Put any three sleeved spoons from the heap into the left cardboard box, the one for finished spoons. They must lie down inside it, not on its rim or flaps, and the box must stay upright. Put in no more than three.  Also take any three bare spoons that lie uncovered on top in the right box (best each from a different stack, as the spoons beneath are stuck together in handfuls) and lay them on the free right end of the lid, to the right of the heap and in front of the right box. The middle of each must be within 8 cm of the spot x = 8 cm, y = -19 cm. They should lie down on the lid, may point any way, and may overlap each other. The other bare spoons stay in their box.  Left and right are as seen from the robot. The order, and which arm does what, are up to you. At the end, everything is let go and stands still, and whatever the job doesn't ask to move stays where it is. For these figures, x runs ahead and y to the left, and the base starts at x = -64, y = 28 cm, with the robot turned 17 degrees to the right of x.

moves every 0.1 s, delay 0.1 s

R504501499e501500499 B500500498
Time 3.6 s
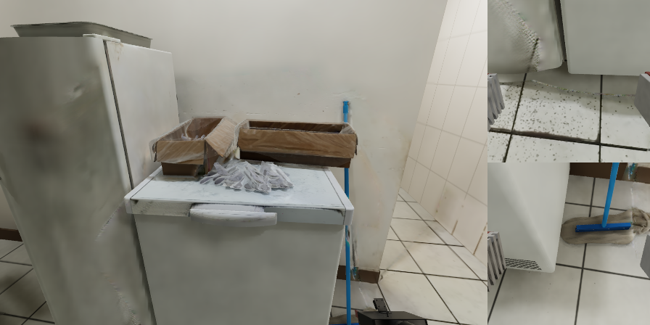C521 R599682382499567574600501501070e605643256 L405696365500568573600503497071e398645239 E500521

R514509496499502498500e504500497 L503500501
R528514494499505496500e509500493 L503500501
R543518491500507495500e514500490 L502500501
R557521486500509493500e519499486
R571523481500511491500e523498483
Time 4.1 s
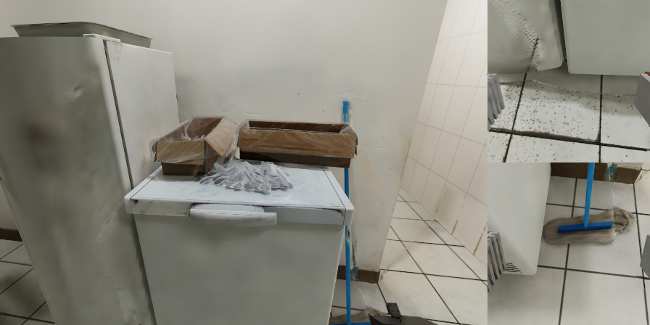C521 R613686380509566575600495493070e609642253 L405696365500568573600503497071e398645239 E500521

R580521477501511490500e526496480
R591518470501511488500e530494476
R597513465501510486500e533491474
R602505461502509484500e535487472
R606497455503507483500e538483470
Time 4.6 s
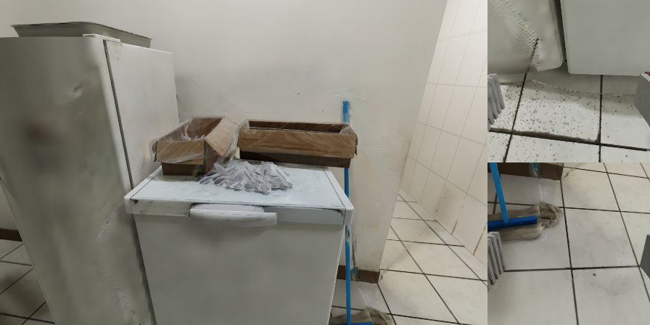C521 R666693364540556573591472471070e627638240 L405696365500568573600503497071e398645239 E500521

R603487453503505482500e538479469
R600479451502502481500e539474470
R594468452502499481500e539469471
R586460454501496482500e539464473
R578453458499492482500e539458476
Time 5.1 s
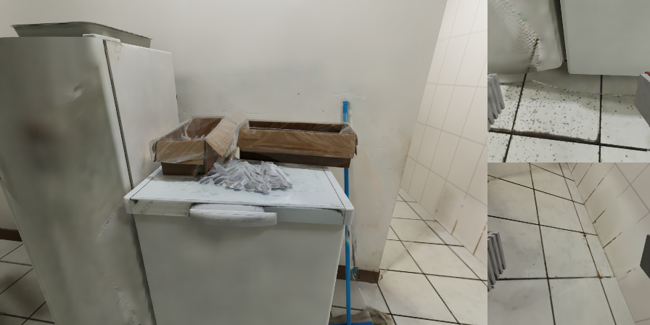C521 R713680342556536575578448466070e645625226 L405696365500568573600503497071e398645239 E500521

R567447462498489483500e537453479
R556445467495486484500e534450483
R545447472493485487500e531447489
R534448476490483489500e528443494
R524450480487483492500e525441499
